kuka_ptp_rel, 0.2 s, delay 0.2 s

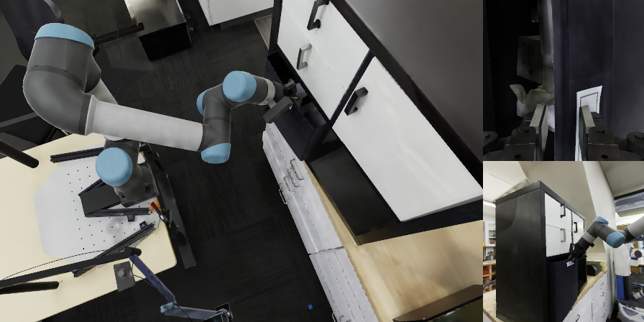R joints -203 -89 115 -155 -71 68, 620 -31 337, 66 7 -74, -74 -8 -67, 21. Camera 275 -468 1231, 12 31 -94, 93 -38 -1

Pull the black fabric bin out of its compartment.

PTP_REL {A1 -0.85, A2 -1.77, A3 1.63, A4 0.37, A5 0.52, A6 -0.71}
GRIP(0.0)
